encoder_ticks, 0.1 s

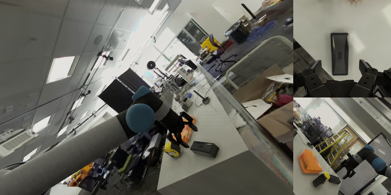R joints -195 -79 100 -112 -90 -95, 565 -8 92, 0 0 -100, 99 -17 0, 75. Camera 295 -435 386, 54 84 -7, 52 -40 -75
-166,1152,3188,778,1024,968,75

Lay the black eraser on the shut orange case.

-166,1166,3213,740,1023,968,75
